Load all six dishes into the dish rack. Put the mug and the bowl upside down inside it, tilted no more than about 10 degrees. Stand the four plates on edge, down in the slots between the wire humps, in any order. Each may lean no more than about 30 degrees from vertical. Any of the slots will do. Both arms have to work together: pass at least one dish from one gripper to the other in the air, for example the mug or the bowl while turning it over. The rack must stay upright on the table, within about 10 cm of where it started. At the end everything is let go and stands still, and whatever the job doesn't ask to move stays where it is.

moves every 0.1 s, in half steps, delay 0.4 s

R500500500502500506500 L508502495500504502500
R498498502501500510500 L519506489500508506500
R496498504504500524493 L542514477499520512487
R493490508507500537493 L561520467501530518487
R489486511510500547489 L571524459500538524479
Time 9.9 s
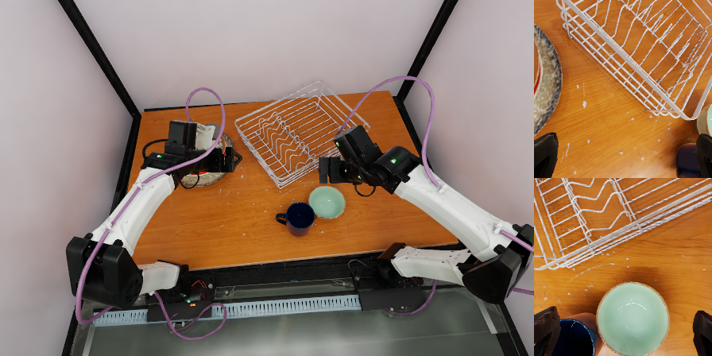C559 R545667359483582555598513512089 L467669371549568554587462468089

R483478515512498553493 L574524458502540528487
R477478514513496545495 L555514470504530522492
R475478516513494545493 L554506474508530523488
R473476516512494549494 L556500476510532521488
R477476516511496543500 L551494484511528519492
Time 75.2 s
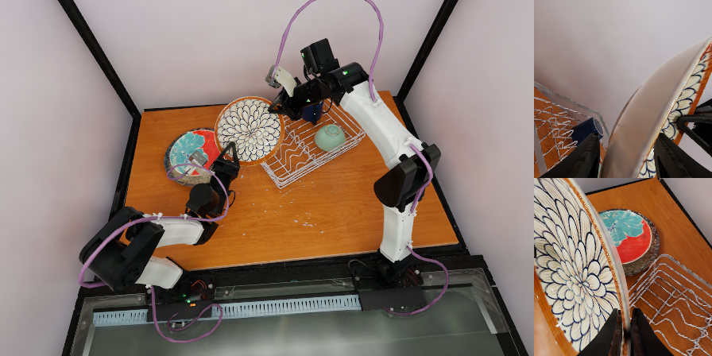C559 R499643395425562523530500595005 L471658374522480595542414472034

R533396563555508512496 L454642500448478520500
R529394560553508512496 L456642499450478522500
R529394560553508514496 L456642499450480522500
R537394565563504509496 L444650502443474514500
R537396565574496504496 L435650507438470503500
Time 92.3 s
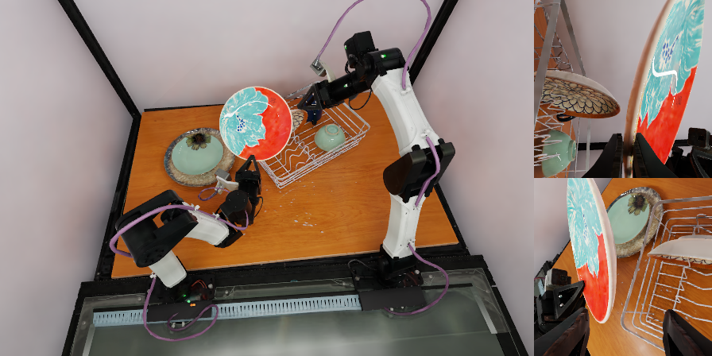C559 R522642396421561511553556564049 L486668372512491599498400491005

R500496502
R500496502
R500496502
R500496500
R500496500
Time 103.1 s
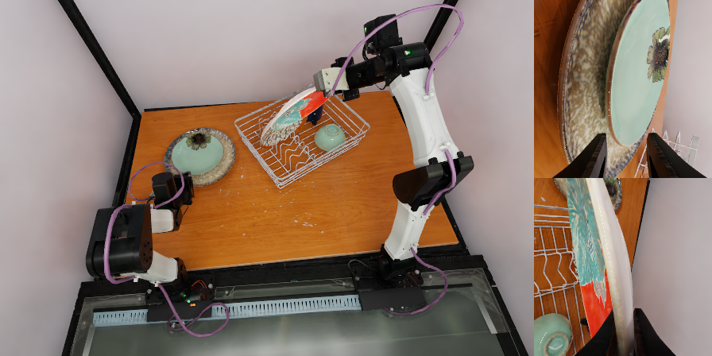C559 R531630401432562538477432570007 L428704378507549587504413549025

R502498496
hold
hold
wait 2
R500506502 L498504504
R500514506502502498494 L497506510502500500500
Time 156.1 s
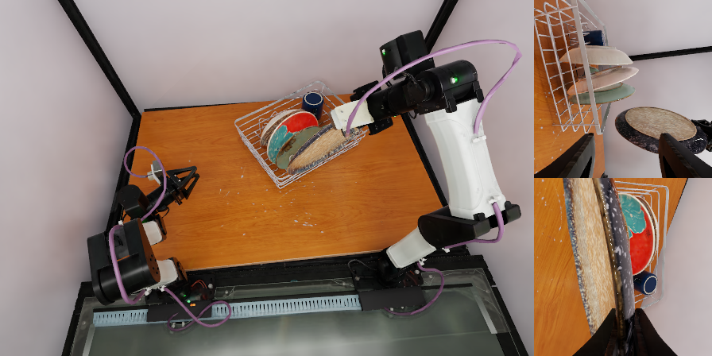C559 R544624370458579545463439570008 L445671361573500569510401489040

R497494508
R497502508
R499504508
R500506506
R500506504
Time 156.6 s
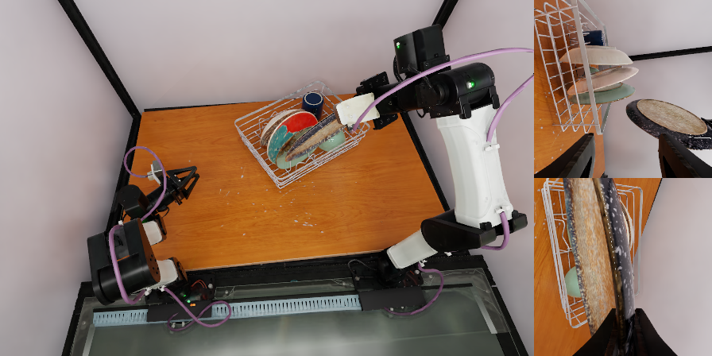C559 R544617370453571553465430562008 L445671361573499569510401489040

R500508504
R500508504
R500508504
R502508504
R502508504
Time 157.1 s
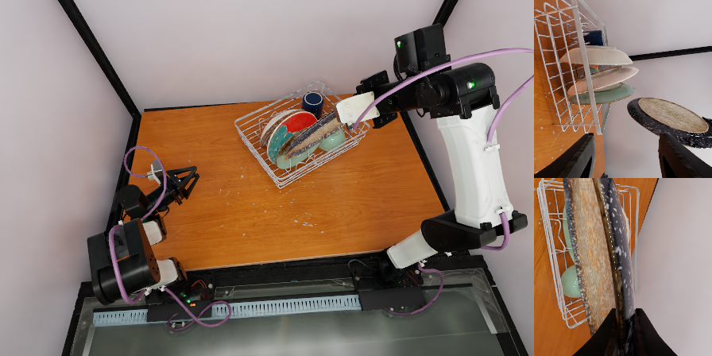C559 R544616371453570554465429561008 L445671361573499569510401489040

R502506504
R502504502
R502502502
R502502502
R499508510
R497510518
R489524533496504498493
R484534547496506498493
R480546557494506498493
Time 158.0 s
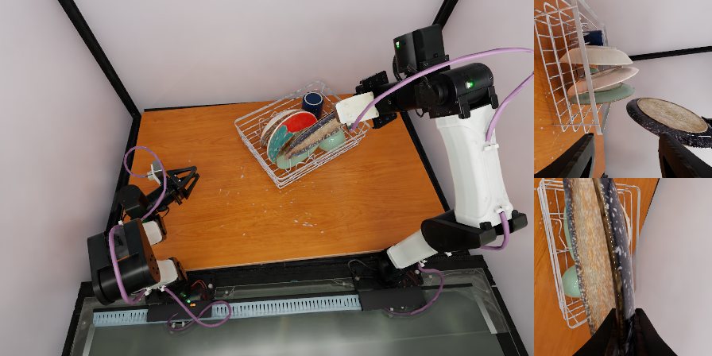C559 R544617371454570554465429561008 L445671361573499569510401489040

R477550558492506497493
R476548548494504498493
R475542540496502498493
R476540526
R476540520
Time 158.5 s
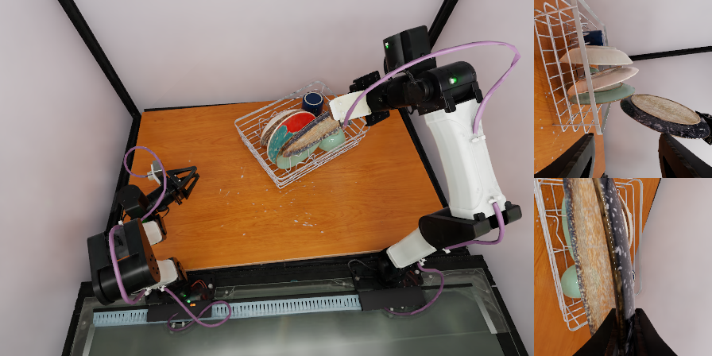C559 R542622377456572554466431564008 L445671361573499569510401489040

R479546512498496498493
R485544507
R490540499
R492538493502498498493
R493534487500498496493
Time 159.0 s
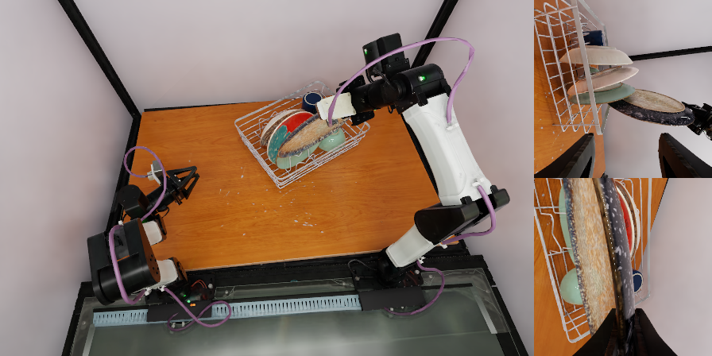C559 R539632385458575551466435568008 L445671361573499569510401489040

R495524484498498496493
R489518491492498493493
R484520499485498491493
R477524512479498486493
R472530520473498484493
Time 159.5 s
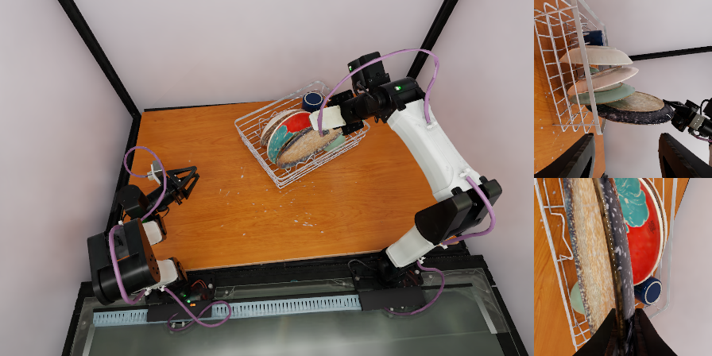C559 R537647387461579547464440571008 L445671361573499569510401489040

R481528509475498484493
R488522499481498486493
R491510493487498489493
R492514495487500489493
R490518495487500489493
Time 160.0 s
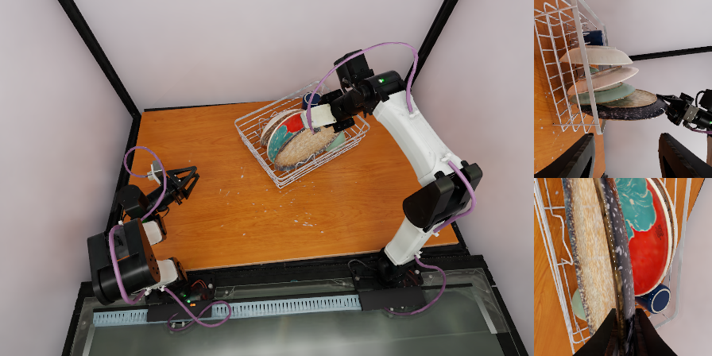C559 R534652392465584540461448576008 L445671361573499569510401489040

R492522495487500491493
R492524497487500491493
R492528501487500491493
R490530501487500491493
R492530499489500493493
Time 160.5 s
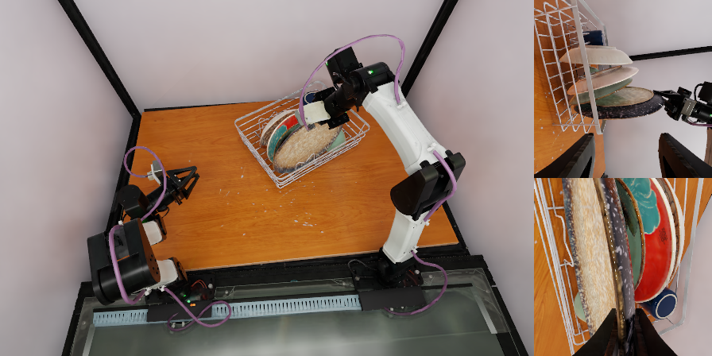C559 R532653394468587536459453578008 L445671361573499569510401489040

R492530497489500493493
R494530498491500493493
R494530498491500493493
R494530498491500493493
R494530498491500493493
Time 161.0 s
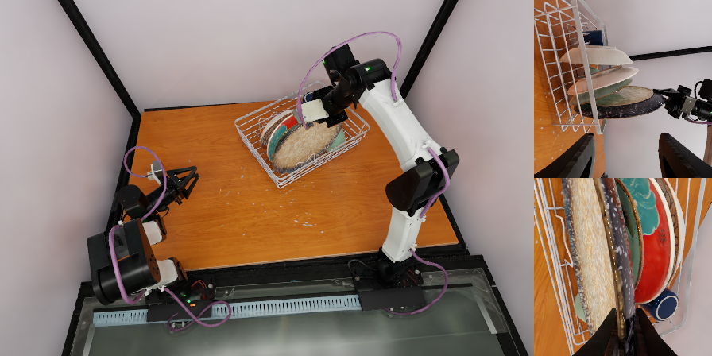C559 R531653395469588535458454579008 L445671361573499569510401489040

R494528498491500493493
R496528498490500495493
R500528498490500495493
R502526496490500495493
R502526498490500495493
R502526496490500495493
R502526496490500497493
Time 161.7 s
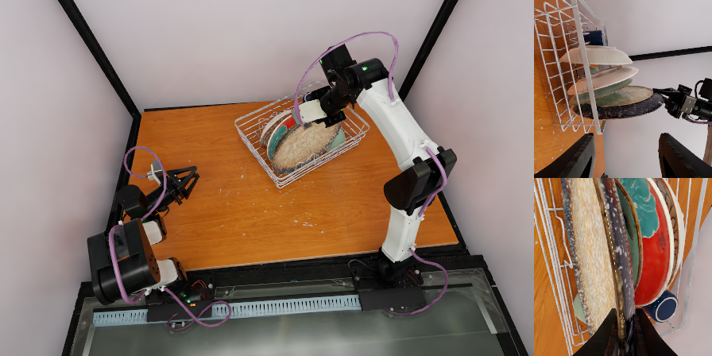C559 R530653395469589534457455578008 L445671361573499569510401489040

R502526496490502497493
R502526496490502497493
R502526496492500497493
R502526496492500497493
R502526496492500497493
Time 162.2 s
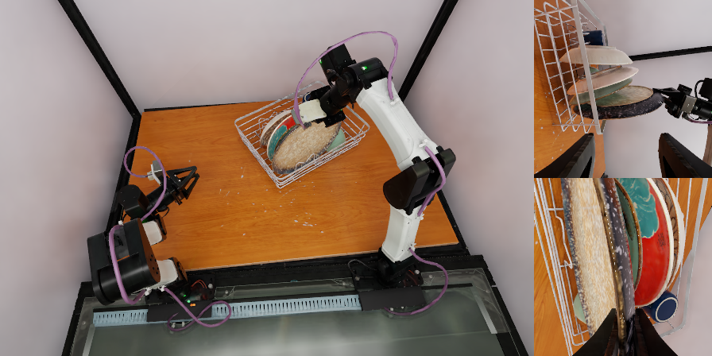C559 R530653395469589534457455578008 L445671361573499569510401489040

R502526496490502497527
R502526496492500497527
R507526491490500495524
R519522463483498491500
R528514448479498488500
R528512448479498488500
R528512448479498488500
R526502452483498489500
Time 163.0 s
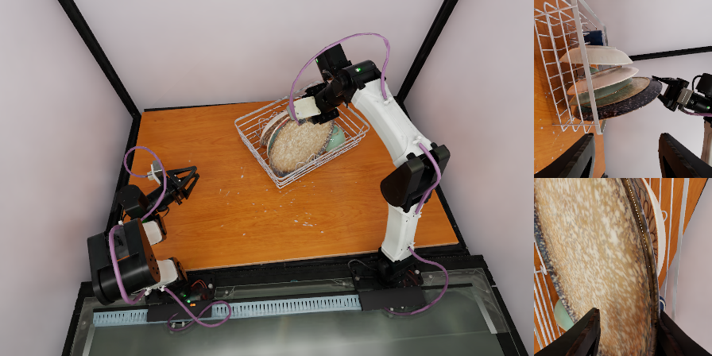C559 R526655401467586539460449576034 L445671361573499569510401489040

R521492458487498491500
R523486458489498491500
R523482462489498493500
R525468460491498493500
R529454458492498493500
R538448447492498495500
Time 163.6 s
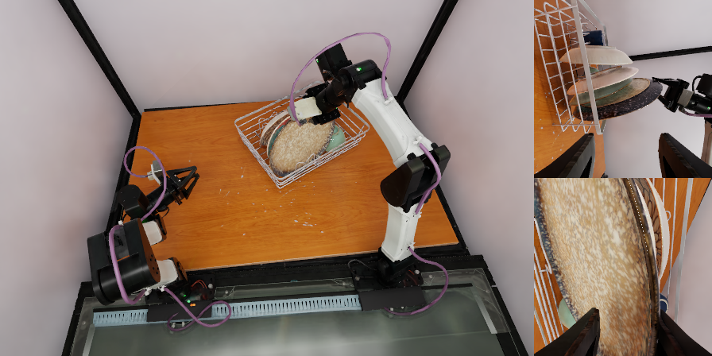C559 R527655400467587538460451577035 L445671361573499569510401489040

R547452434491498493500
R550466428489496493500
R550466430492498495500
R543466437
R536476445
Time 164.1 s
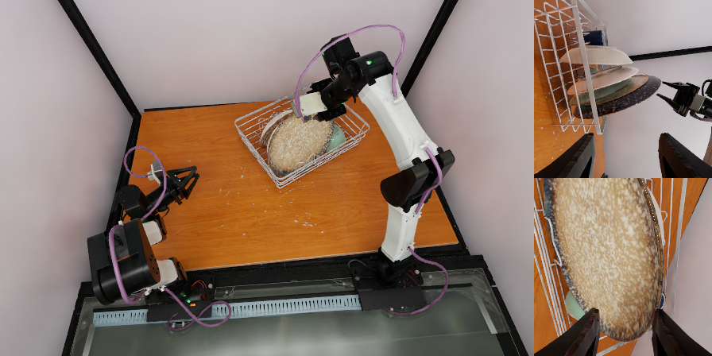C559 R529647396468587537459452578035 L445671361573499569510401489040

R530490456494496496500
R525502466492496495500
R522506470492496495500
R523502468492496495500
R523496466494498496500
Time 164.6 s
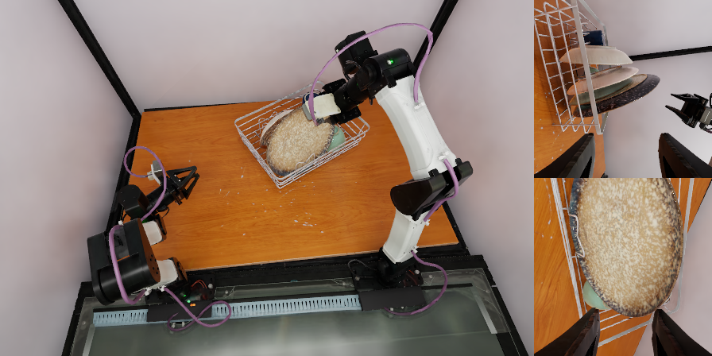C559 R535641387468587537459452578035 L445671361573499569510401489040

R523494466
R520496470
R518500475494498498500
R516504481494498496500
R515506483494498496500
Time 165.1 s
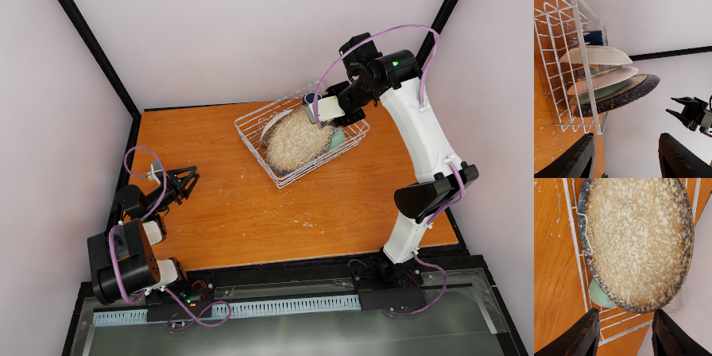C559 R537641384469588535458454578035 L445671361573499569510401489040

R513504483494498496500
R513504483494498496500
R511502485
R509500487
R505500492
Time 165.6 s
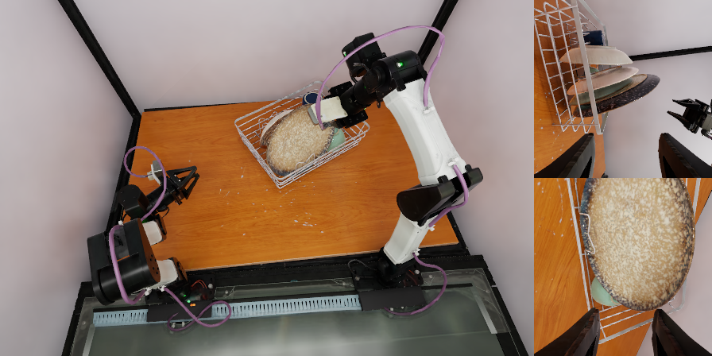C559 R538640383469588536458454578035 L445671361573499569510401489040

R502500496
hold
R500504502
R498502504
hold
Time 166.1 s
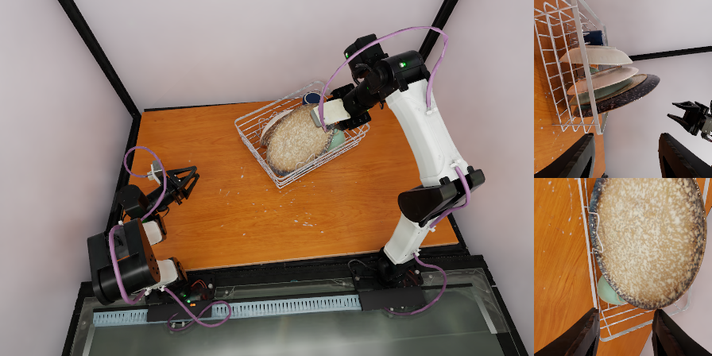C559 R540640381470589533457456579035 L445671361573499569510401489040

hold
hold
hold
hold
hold
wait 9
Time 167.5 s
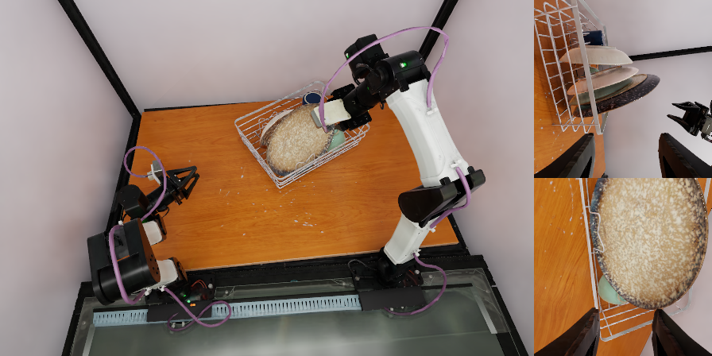C559 R540640380470589533457456579035 L445671361573499569510401489040

hold
hold
hold
hold
hold
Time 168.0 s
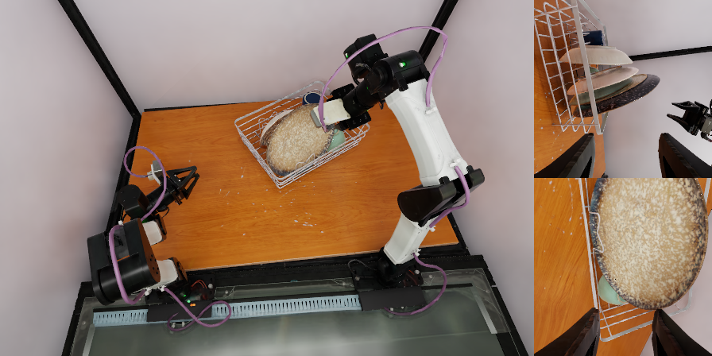C559 R540640381470590533457456579035 L445671361573499569510401489040

done
